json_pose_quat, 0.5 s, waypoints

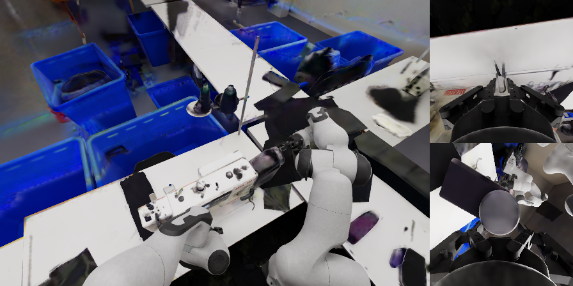R 459 -529 213, 0 100 1, -51 -1 86, 84. L 296 -34 70, 42 -5 -91, 12 99 0, 25. Camera 149 0 1004, 52 -27 -81, -46 -89 0
{"right": {"position": [0.459, -0.529, 0.213], "rotation": [0.185, -0.185, 0.679, 0.686], "gripper": 0.084}, "left": {"position": [0.296, -0.034, 0.070], "rotation": [0.217, 0.057, 0.974, -0.013], "gripper": 0.025}}

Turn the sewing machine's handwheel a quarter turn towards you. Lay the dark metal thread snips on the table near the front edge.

{"right": {"position": [0.455, -0.528, 0.208], "rotation": [0.182, -0.182, 0.682, 0.685], "gripper": 0.044}, "left": {"position": [0.300, -0.034, 0.074], "rotation": [0.224, 0.056, 0.973, -0.013], "gripper": 0.000}}
